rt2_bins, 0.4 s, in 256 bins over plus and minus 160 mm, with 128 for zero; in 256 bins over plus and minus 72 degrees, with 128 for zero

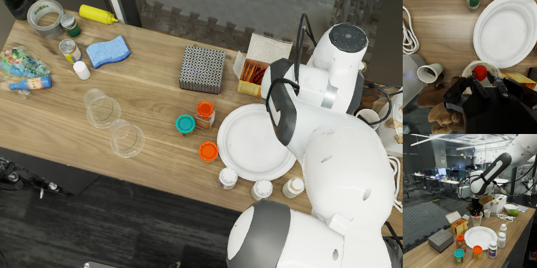R 699 -94 85, -1 0 -100, 0 100 0, 36. Camera 259 62 1082, 28 8 -96, 26 -97 0

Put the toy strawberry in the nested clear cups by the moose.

0 128 128 127 128 128 128 97
